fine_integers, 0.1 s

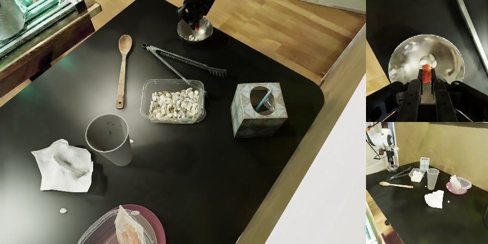R 443 438 74, 1 -1 -100, -28 -96 0, 14. Camera 877 -109 723, -30 34 -89, 75 66 0
44290,43762,7351,31049,-4470,98,1443

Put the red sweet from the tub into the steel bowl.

44886,44630,3470,31101,-4720,20,0
